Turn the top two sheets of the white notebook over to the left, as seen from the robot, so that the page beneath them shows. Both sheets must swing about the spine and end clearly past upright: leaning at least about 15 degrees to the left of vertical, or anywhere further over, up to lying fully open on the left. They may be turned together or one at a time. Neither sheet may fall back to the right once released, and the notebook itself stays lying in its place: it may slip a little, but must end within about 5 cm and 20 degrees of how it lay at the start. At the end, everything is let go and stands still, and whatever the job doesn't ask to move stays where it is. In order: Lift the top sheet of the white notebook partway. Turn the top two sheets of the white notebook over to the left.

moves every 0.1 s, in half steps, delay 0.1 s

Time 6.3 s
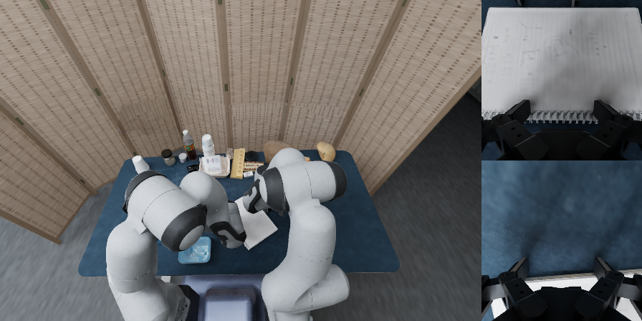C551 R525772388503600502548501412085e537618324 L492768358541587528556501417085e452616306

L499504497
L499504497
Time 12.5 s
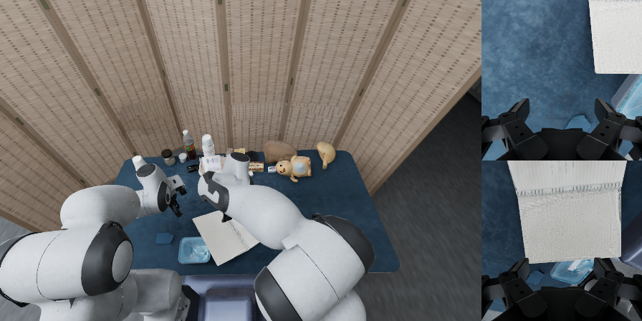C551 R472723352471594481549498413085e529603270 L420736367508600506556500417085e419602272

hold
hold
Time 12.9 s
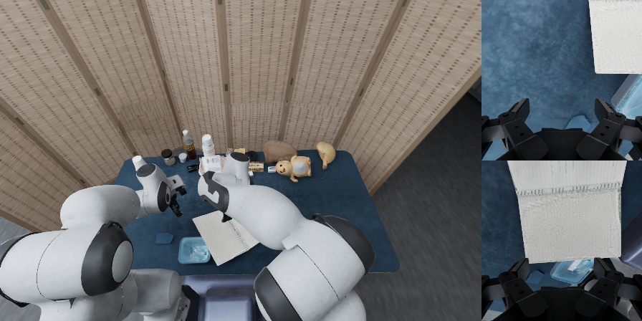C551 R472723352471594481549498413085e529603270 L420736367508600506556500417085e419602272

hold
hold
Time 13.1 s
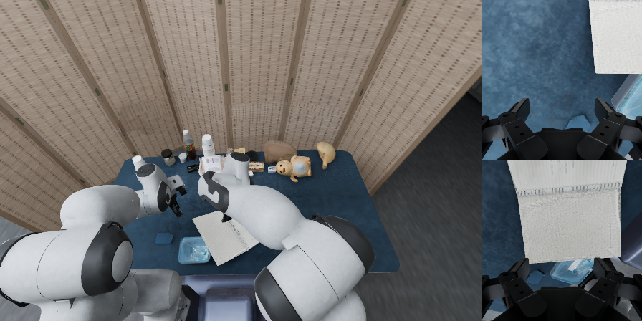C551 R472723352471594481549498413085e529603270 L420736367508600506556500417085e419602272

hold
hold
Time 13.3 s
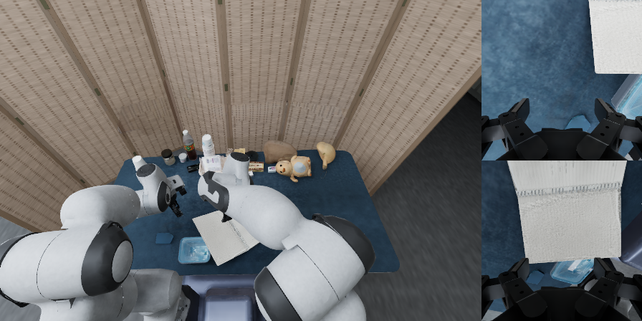C551 R472723352471594481549498413085e529603270 L420736367508600506556500417085e419602272

done
